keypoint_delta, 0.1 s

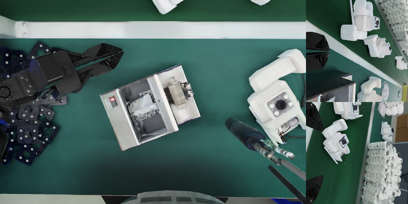R 358 580 96, -21 59 78, 97 1 25, 92. L -93 703 46, 76 55 35, 41 0 -91, 0. Camera 809, -3 100 -9, 100 3 0

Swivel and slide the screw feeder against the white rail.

L508506505503499495504499495
